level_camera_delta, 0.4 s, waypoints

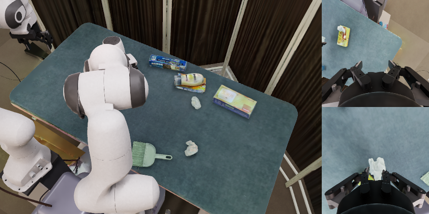R -182 1091 803, 2 100 1, 54 -1 -84, 37. L -547 897 890, -1 100 0, -100 -1 0, 84. Camera 1179, 1 84 54, 100 -1 0

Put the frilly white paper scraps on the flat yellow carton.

R435509516499529503463 L500500500500500500501
